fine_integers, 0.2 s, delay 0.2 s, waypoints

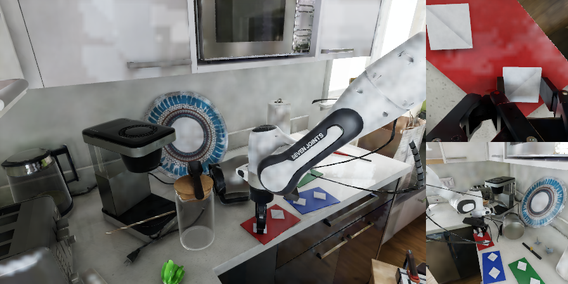R 486 -70 16, -1 0 -100, -37 93 0, 46. Camera 281 533 576, 49 -78 -38, -85 -52 -3
48626,-6951,1584,5954,-30754,49,4588

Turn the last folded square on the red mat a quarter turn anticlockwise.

48465,-7214,2582,5226,-30886,47,6859
